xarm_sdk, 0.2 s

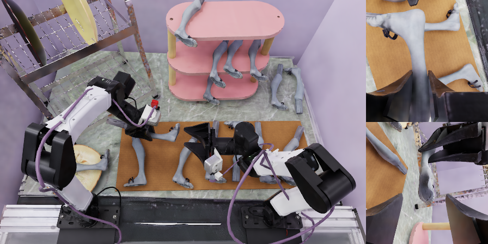R 223 -18 160, 2 100 -7, 31 6 95, 65. L 239 105 152, -23 -74 -63, -96 28 1, 23. Camera -184 19 944, 52 -2 -86, 0 -100 3
right.set_servo_cartesian([223.0, -18.0, 160.4, 94.2, -18.2, 177.3])
right.set_gripper_position(634)
left.set_servo_cartesian([239.5, 104.6, 151.6, 179.1, -50.9, -105.8])
left.set_gripper_position(228)

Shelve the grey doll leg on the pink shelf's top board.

right.set_servo_cartesian([223.0, -17.9, 160.4, 94.2, -18.2, 177.2])
right.set_gripper_position(645)
left.set_servo_cartesian([239.4, 104.7, 151.9, 179.5, -50.8, -106.0])
left.set_gripper_position(0)
